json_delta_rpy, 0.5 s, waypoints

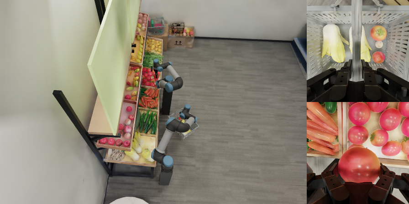R 191 -690 478, -4 4 -100, 8 -100 -5, 73. L -238 -105 276, 0 0 -100, 61 -79 0, 17. Camera 146 1296 2679, 2 -56 -83, -100 -5 1

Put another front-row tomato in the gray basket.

{"right": {"position": {"x": 30.2, "y": 154.9, "z": 123.2}, "rotation": {"roll": -9.8, "pitch": -6.2, "yaw": 28.3}, "grip": 0.39}, "left": {"grip": 0.00}}
